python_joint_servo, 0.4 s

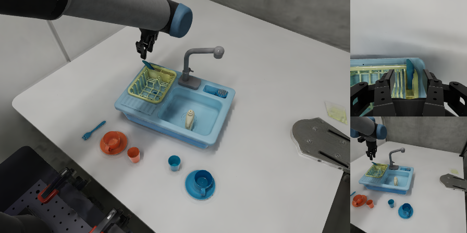R joints -178 -52 86 -122 -78 -100, 674 205 183, -4 21 -98, 98 20 0, 40. Camera 171 -317 742, 47 36 -81, 61 -79 0
arm.servo_j([-3.112, -0.910, 1.495, -2.123, -1.366, -1.741])
arm.gripper.move(0.040)

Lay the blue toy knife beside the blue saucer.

arm.servo_j([-3.111, -0.878, 1.471, -2.119, -1.365, -1.769])
